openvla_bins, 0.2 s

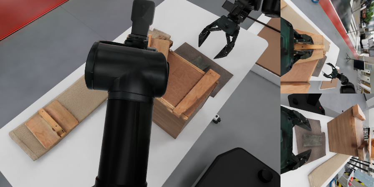R 275 -165 926, -54 74 39, -62 -67 41, 83. L 14 -131 684, 13 -27 95, 98 19 -8, 19. Camera 780, 0 -52 -85

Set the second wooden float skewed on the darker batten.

128 128 128 128 128 128 223 130 128 133 128 128 128 0
